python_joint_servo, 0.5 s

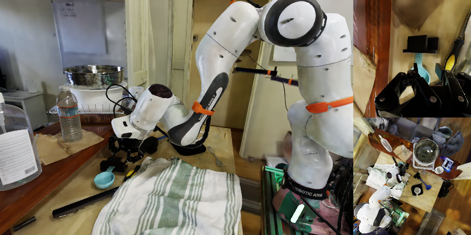R joints 24 20 -15 -127 -45 177 -49, 635 154 84, 52 -2 -86, -83 -26 -49, 45. Camera 226 639 507, 33 -87 -37, -93 -37 5
arm.servo_j([0.425, 0.354, -0.254, -2.220, -0.781, 3.092, -0.855])
arm.gripper.move(0.045)

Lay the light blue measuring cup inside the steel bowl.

arm.servo_j([0.442, 0.406, -0.274, -2.172, -0.792, 3.116, -0.828])
